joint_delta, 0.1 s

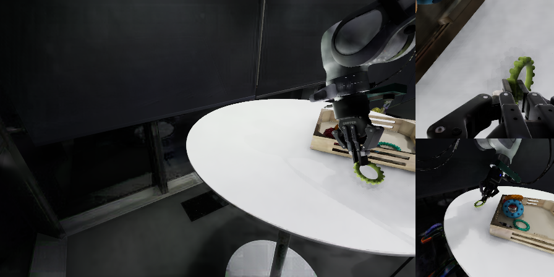R joints -6 20 5 -116 2 107 -71, 461 9 50, -47 8 -88, -82 32 47, 13. Camera 284 561 360, 77 -43 -47, -51 -86 -4

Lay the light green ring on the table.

R494514503504510500477487
